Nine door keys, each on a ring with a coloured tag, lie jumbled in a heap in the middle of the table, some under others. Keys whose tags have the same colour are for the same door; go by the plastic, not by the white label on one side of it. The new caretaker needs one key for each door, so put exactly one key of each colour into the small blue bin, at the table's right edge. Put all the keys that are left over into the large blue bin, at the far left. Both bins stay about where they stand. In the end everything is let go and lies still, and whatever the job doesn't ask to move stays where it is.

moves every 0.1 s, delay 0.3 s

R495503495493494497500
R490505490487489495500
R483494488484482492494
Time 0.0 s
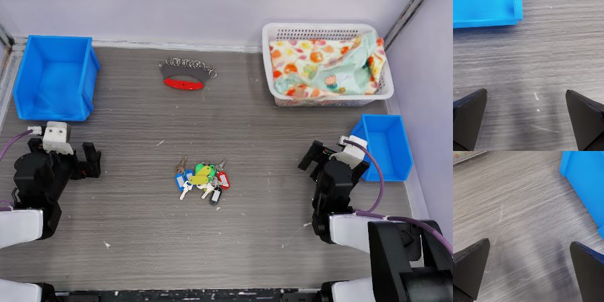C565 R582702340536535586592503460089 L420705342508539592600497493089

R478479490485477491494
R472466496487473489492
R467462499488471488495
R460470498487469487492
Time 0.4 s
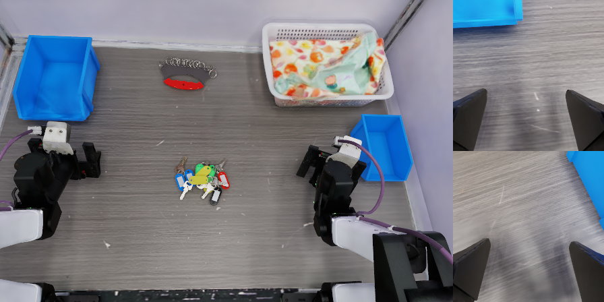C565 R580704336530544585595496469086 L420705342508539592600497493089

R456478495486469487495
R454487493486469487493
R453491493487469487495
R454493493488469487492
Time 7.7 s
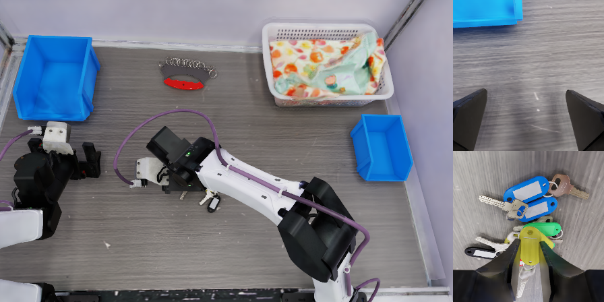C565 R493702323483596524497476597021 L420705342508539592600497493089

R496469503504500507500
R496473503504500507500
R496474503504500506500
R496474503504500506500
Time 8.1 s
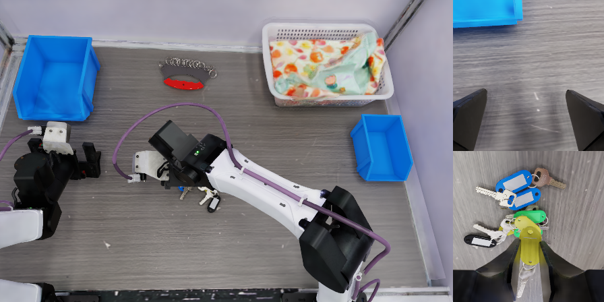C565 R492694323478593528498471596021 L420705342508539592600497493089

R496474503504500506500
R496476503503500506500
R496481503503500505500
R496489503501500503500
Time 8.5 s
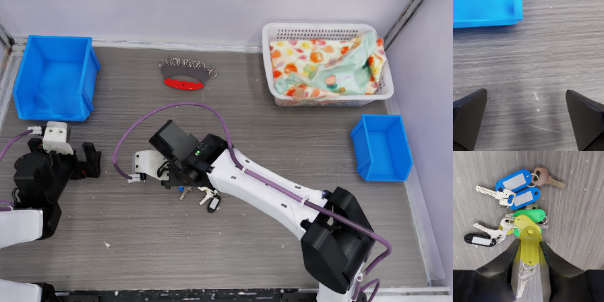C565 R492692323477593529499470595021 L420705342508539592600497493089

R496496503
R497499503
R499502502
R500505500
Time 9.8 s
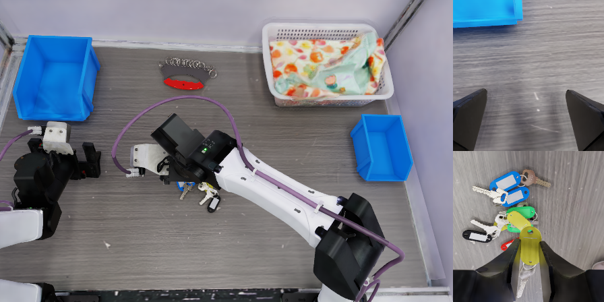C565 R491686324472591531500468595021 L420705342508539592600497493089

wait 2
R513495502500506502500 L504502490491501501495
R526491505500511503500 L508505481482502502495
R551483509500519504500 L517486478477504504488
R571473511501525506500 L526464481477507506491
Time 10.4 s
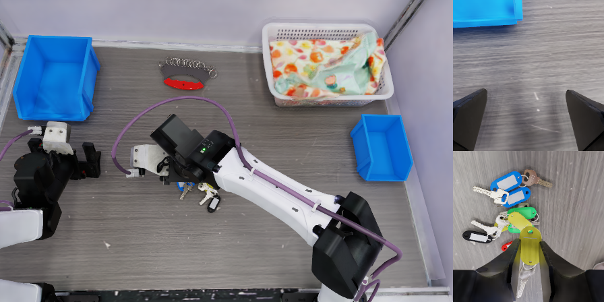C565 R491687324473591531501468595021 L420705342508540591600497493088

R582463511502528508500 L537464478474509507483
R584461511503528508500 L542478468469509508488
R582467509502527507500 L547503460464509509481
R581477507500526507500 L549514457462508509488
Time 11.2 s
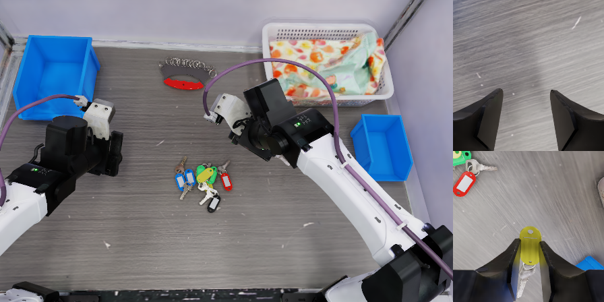C565 R536672336483587545553470579021 L447692332520576563596499471052

R577486510502526508500 L562511468475506507483
R577485513504527508500 L559515470474507508488
R576485516505527508500 L543520476478504509490
R577492518503527508500 L531521481482502509500
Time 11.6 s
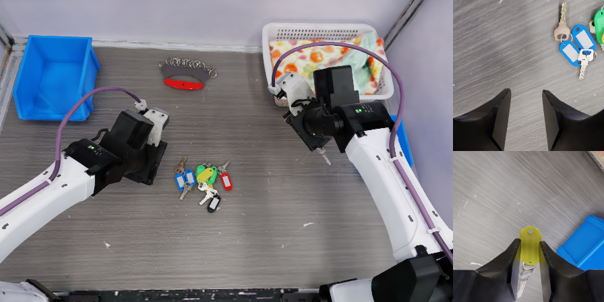C565 R564671340492587548577475558021 L471694323521589541591497459034

R577499520502527508500 L516518485487500508500
R578501520501528508500 L509513490490499507500
R574507518501527508500 L506507493493499504500
R569512516501527507500 L504504495495499503500
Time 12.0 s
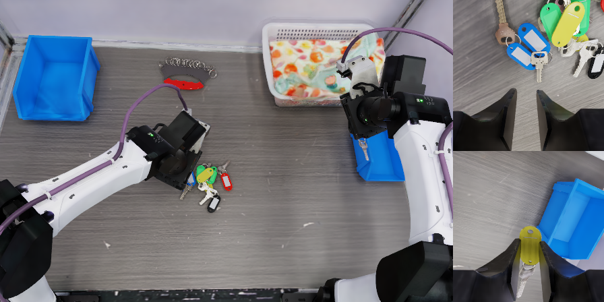C565 R588667345502585553592478533021 L484700320516595525589497455025

R549526512496517507500 L502501494496499502500
R532536510491508507500 L502499495497499501500
R514531509491502506500 L502498495
R504524507493500504500 L502498495
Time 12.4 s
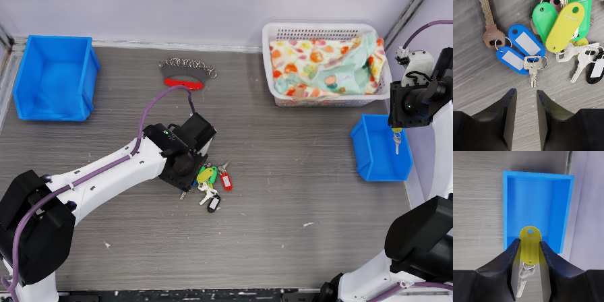C565 R616671351512586549599486501021 L486704319512597520589498455024

R499510502497499502500 L502498495
L502498495
R499495501 L502498496
R499495501 L501499497
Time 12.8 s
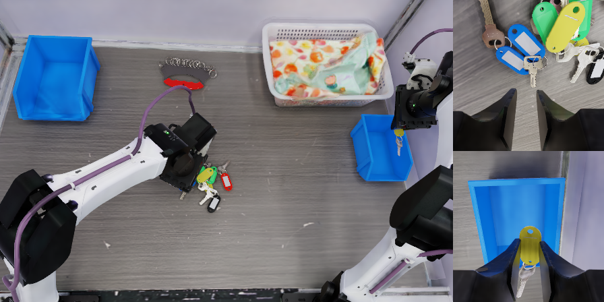C565 R621682353509591540600491499021 L486704319512597520590498455024

R499495501
R499495501
R499496501
R499496500
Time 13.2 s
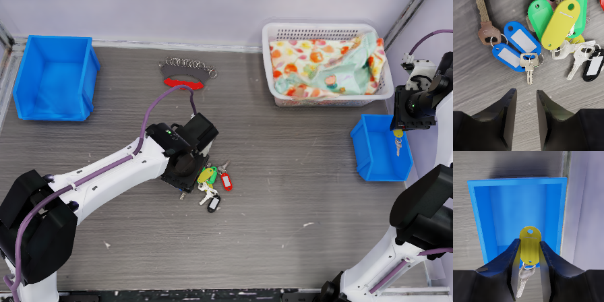C565 R621682353509591541600491499021 L486704318511598518590498456024

R499497500
R499497500
R499498500
R499498500
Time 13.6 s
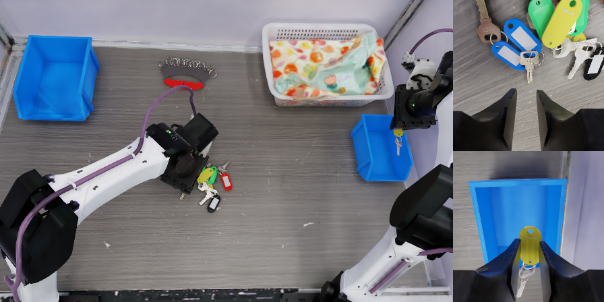C565 R620681353509591541600491499021 L486704317511598517590498456024

R499498500
R499498500
R500498500
R500498499
R500498499
R500498500
R499508500498500501500 L502506499499499501500
R497518500496500502500 L503513496497498502500
R496533500492500504500 L503518494496497503500
R496548499489501506500 L502521492495497504500
R497560498486501507500 L500519494496498504500
R496567496485500508500 L498517496497499504500
R495560495486500507500 L497514497497499503500
R495551495488500506500 L498512497498499503500
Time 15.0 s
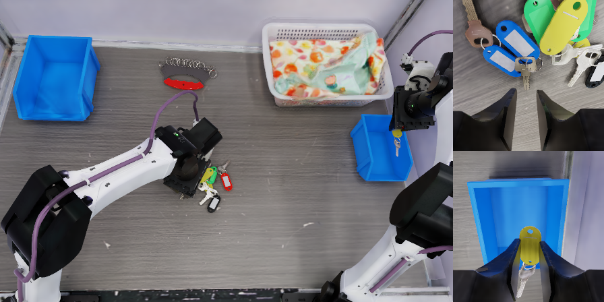C565 R620687353507593537600493500021 L487710316507599513591499457024

R495542495490501505500 L498510498498499502500
R496537495491501504500 L498510498498499502500
R496530496493501504500 L497511498498500502500
R496524496494501503500 L497511497
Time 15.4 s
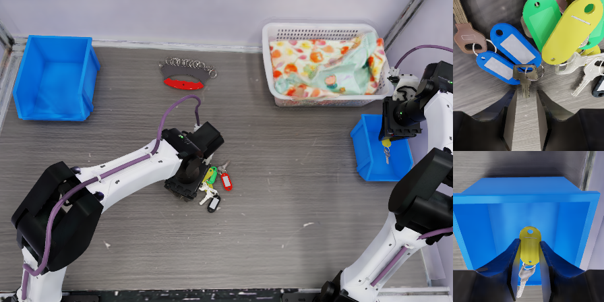C565 R620697353503596529600497500021 L486713315505599511591500458024

R497521497495501503514 L497511497499500502494
R497521497495501503512 L497511498499500502494
R497520497495501503510 L497511497499499502489
R496521497495501503500 L495511498499499503490
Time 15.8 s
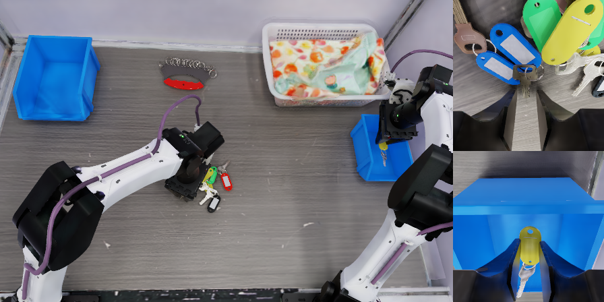C565 R620701352501596526600499500022 L486713315505599510591500458023

R497518497496501502500 L495511498499499503491
R497511498497500501500 L494511499499500504493
R498503499 L493511499499500504495
L493510499499500504495
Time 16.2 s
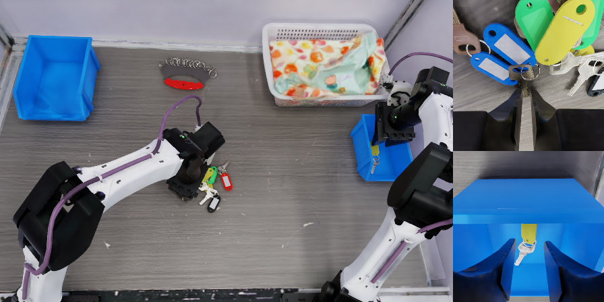C565 R619704352500597524600500500033 L487713314506599509591499458010

L492510499499500504495
L492510499499500504495
R501492499502500499500 L493505501500500503504
R501483500504500498500 L495500502501500502500
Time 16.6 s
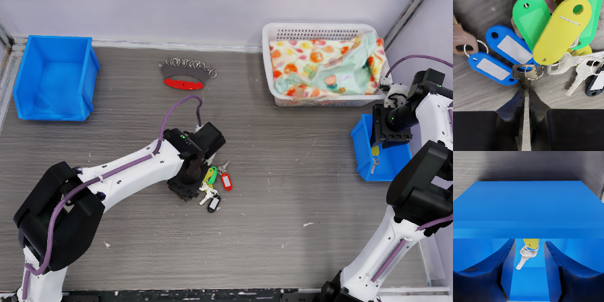C565 R619706352499597522600501500033 L488713314506599509591498458007

R502467502508500496500 L497488504504500499500
R504450504512501495500 L499477506507500496500
R504432505516501493500 L501463508509500494500
R504420505519500491500 L503449510512499491500
R503429503517500492500 L504439510514500488500
R502444501513500494500 L504434509514500487500
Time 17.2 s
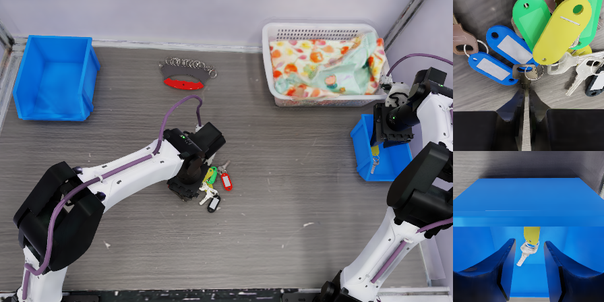C565 R619702352500597525600500500033 L488713314506599510591499458007

R502466500508500496500 L503442506512500489500
R501481500505500498500 L501454504510500491500
R501485500504500498500 L499469502507500494500
R501485500504500498500 L498476502505500496500
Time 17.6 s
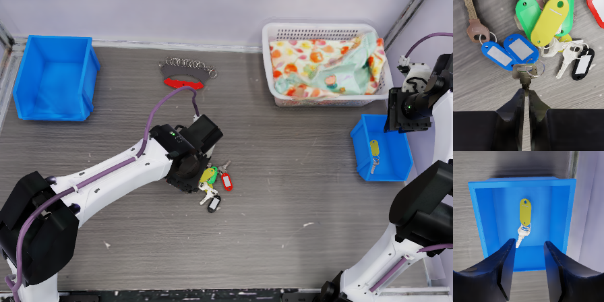C565 R620684353507592539600493499033 L489701317514597519590495458007

R501485500504500498500 L498479501504500496500
R502485500504500498500 L498480501504500496500
R501486500503500498500 L498480501504500496500
R501487500503500498500 L498480501504500496500
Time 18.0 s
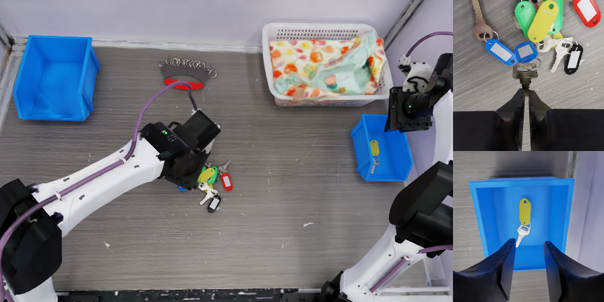C565 R620684353507592539600493499033 L490696317517596523590494457007

R501492500 L499481500504500497500
R501497500 L499486500503500497500
L499494499
R501503500 L498502500
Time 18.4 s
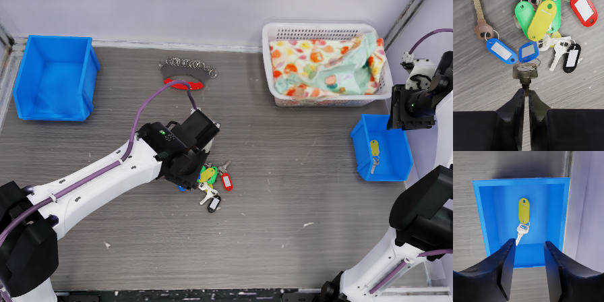C565 R620680353508591542600491499033 L490694317519595524590493457007

R501503500 L500505499
R501503500 L500504500
R501503500 L501504500
R501503500 L500504501
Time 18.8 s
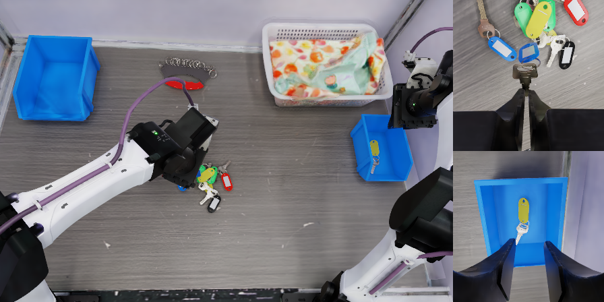C565 R620679353509590542600491499033 L490690317521594527590492457007

R501503500 L501503500
R501503500 L501503500
R501503500 L501503500
R501503500 L500503501
R501503500 L500503501
R491497494497503503500 L489497506501500502500
R482491488496506505500 L478490511502500503500
R465483482496509507500 L460476523505497504500
R451473479497512508500 L444463533507495504500
R435471475499513509500 L436450539509494502500
R425473471499515509500 L437438542512494500500
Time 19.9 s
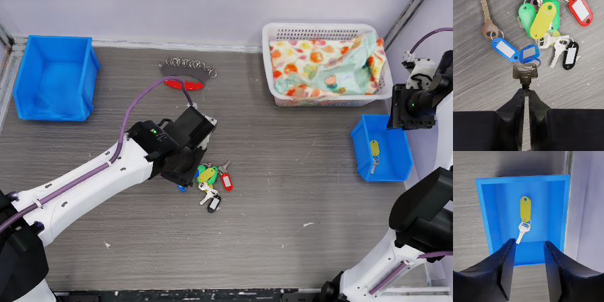C565 R617680352508592539600493496033 L486691320519594527590494458007

R421486467498516510500 L440434543514495499500
R421496467497517511500 L441438542514496499500
R423506468496517511500 L438446541513495500500
R426509471497517511500 L437452542513495500500
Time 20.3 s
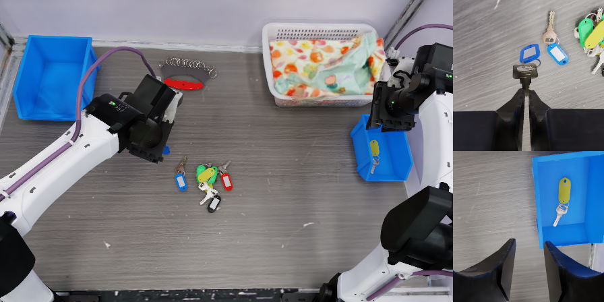C565 R595672346504592539599500488033 L467680334514592535595498467007

R426511474498517510500 L437456543513495500500
R427512476499517509500 L438460545513495500500
R426514478500517509505 L439469547513495500500
R427515479500518510505 L438479548512495500500
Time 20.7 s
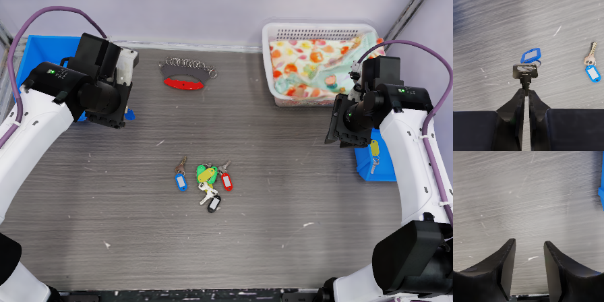C565 R569676335499594534597509479033 L446668348509587548597502478007

R427517480500518510505 L438486549511495500500
R428517481500519511500 L438485554514495500500
R427517482500518511500 L438483557516495500500
R426517482500517511500 L438483557517495500500
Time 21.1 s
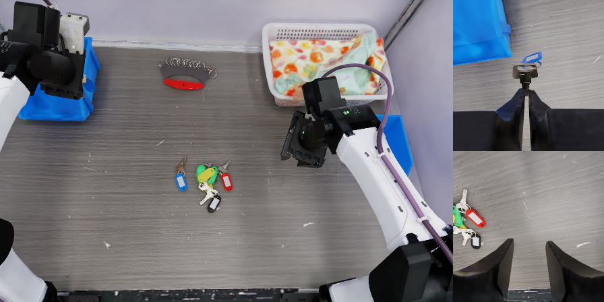C565 R545682326494595531594515471037 L424663361502583555599505488007

R429523481499516509500 L442496554513495499500
R432533479497514508500 L446510551510495499500
R452541479493511501500 L464525539502498498500
R469542482490508495500 L480533527497501497500
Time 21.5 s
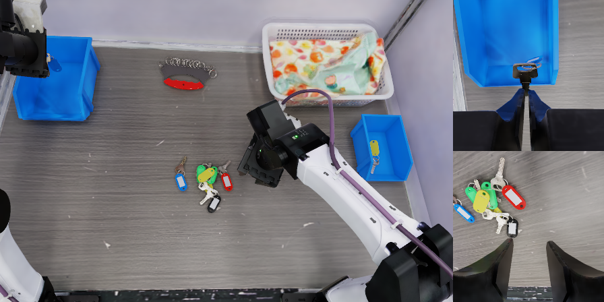C565 R523687319488594531590523464038 L405664374496579561600506498007

R485533491491506492500 L495522519498503498500
R493525496493504491500 L501510511499503498500
R495513502496503493500 L504494506502503499500
R496506503498502495500 L503485506504502499500
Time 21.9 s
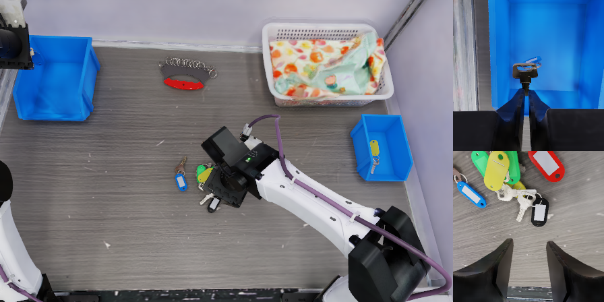C565 R507700310489597523588520458038 L391679386494581559600505504007

R498502502499502496500 L503484505504502499500
R501502500499502496500 L503484505504502499500
R502501501499502496500 L504485504504502499500
R502501501499502496500 L504488503504502499500
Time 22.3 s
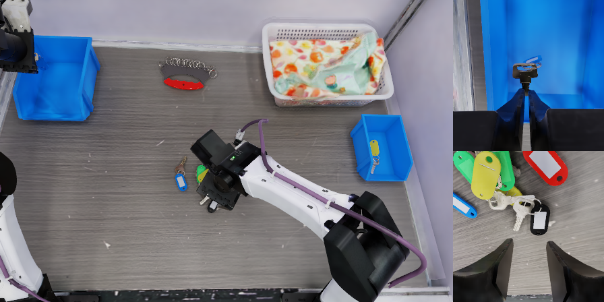C565 R505703310492598520588517456038 L391681386494582557600505503007

R502501500499502496500 L503490502503502499500
R502501500499501496500 L502491502503502499500
R502501500499501497500 L501491502
R503502499 L501491502
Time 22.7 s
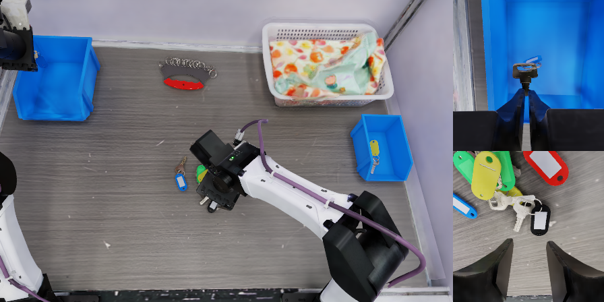C565 R505703310493598521588516455038 L392680387495581558600504503007

R502501500 L500491502
L500491502
L499491502
L499492501
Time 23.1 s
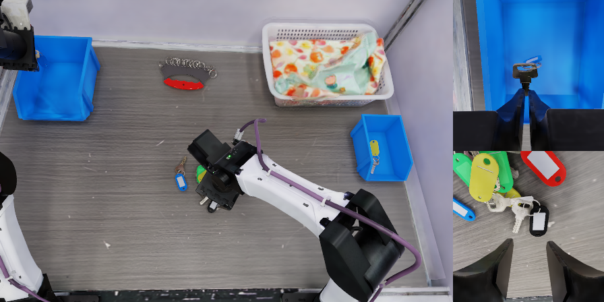C565 R506703310495598520588513454038 L392679387497581559600503501007

L499493501
L500495500
L500495500
L500495500
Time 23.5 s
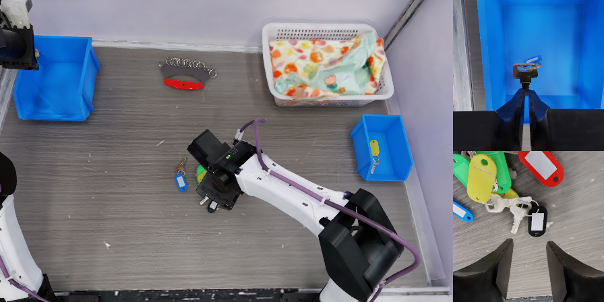C565 R506704310496598520588513454038 L392679387497580559600503501007

L499497500
hold
L500503500
L500505500
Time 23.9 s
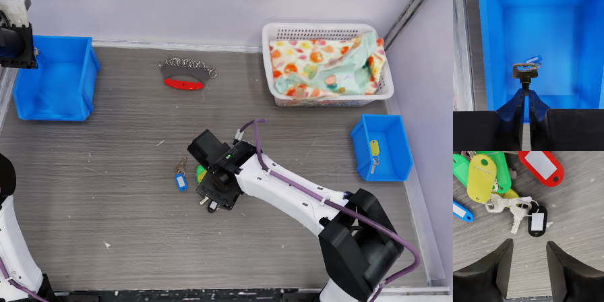C565 R506704310496598520588513454038 L392677387496579561600504501007

L500505500
L499505499
L500504499
R499507501500501502500 L501516503497499499500
R499514502500501505500 L503527507496499499500
R502521498498501502500 L504545512493499498500
R508527492495501499500 L504563518491499497500
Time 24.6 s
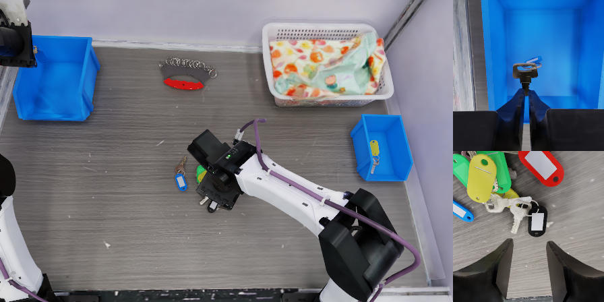C565 R505704310496598520588513454038 L392676387496579561600504501007

R509526491494501497500 L503574514488499497500
R509524490493501496500 L504577507486499497500
R508519491494500497500 L505564499487499497500
R507516491495500497500 L504550498490499497500
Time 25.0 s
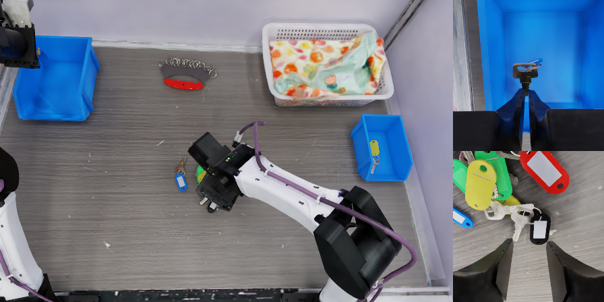C565 R505708311495598520588513454038 L392686391497581558600503501007

R506512492496500499500 L504538497492499498500
R506511493496500499500 L504533497493499498500
R506511493496500499500 L504528498494499498500
R506511493496500499500 L504524498495499498500
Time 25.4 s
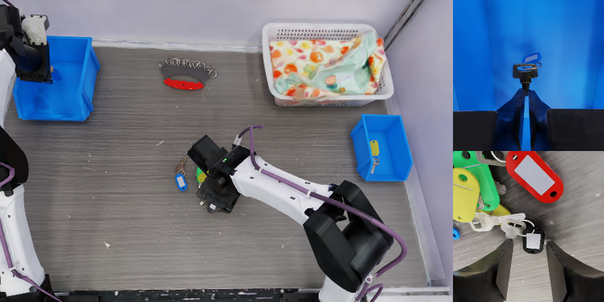C565 R506711310497598517588510454038 L392700391499586550600501500007

R506511493496500499494 L504521498495499499514
R506511493496500499494 L504519498496499499512
R506510493496500498489 L504519498496499499510
R504510494497500499489 L504519498496499499500
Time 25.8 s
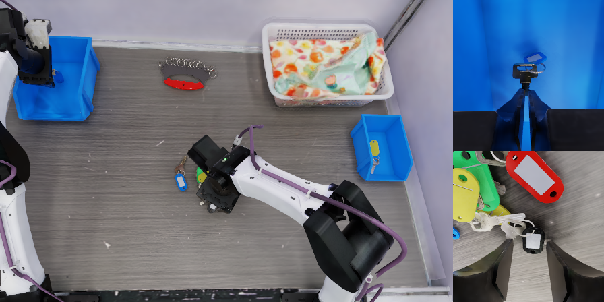C565 R506711310497599517588510453037 L392703391499587549600501500008

R504510494498500498489 L504519498496499499500
R502509495498500499489 L502515498496499499500
R501509496499500499489 L500507499
R501509496499500500489 L499498499
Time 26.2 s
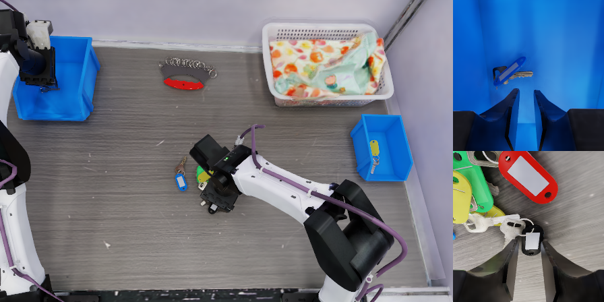C565 R507712309498599515588509453023 L393706390499588547600500501019

R500509496499500500494 L499494497
R501509496499500500494 L499495496
R499504497500500501494 L499485498501499501500
R498499499502500502504 L498475500504499501500
